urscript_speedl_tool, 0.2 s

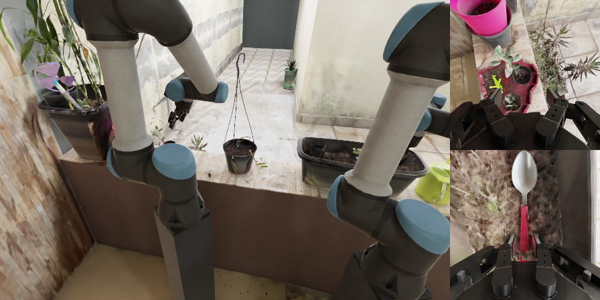R 682 592 801, -8 100 4, 45 0 89, 28. L -228 521 1034, -38 91 19, 43 0 90, 75. Camera 712, 0 55 84, 100 0 0

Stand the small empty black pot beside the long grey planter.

speedl(in_tool([0.000, 0.007, -0.053, 0.00, 0.00, 0.00]), a=5) # right
rq_move(170) # right
speedl(in_tool([0.000, 0.000, 0.000, 0.00, 0.00, 0.00]), a=5) # left
rq_move(30) # left
